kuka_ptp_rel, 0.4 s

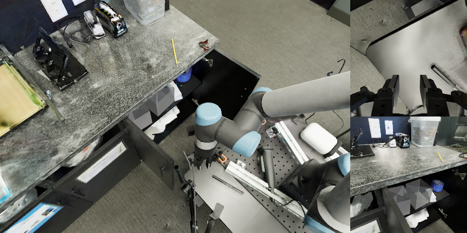R joints -167 -73 132 -136 -78 38, 320 264 373, -26 15 -96, -44 -90 -2, 25. Camera 225 490 1231, 34 -29 -89, -64 -77 0

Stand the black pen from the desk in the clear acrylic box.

PTP_REL {A1 3.35, A2 2.00, A3 5.84, A4 -12.46, A5 -5.30, A6 -16.68}
GRIP(25.0)
